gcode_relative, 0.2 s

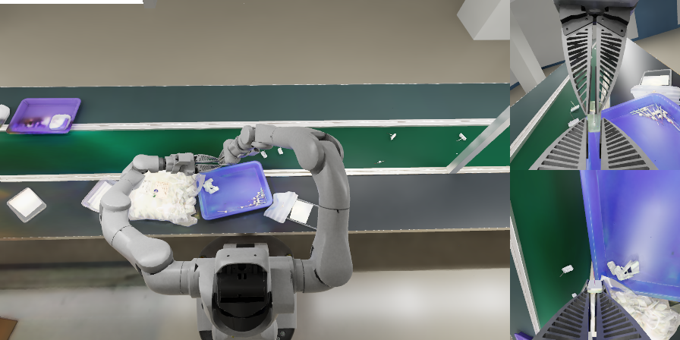R 582 108 190, 25 45 -86, -94 -11 -33, 7. L 587 123 160, 21 -93 -31, -95 -12 -30, 17. Camera -183 -16 1326, 53 -2 -85, -2 -100 1

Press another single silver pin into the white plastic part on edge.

T1 G91 G1 X-0.4 Y2.2 Z0.5 A0.2 B0.0 C0.2 S0.0
T2 G91 G1 X0.0 Y0.0 Z0.0 A0.0 B0.0 C0.0 S0.0
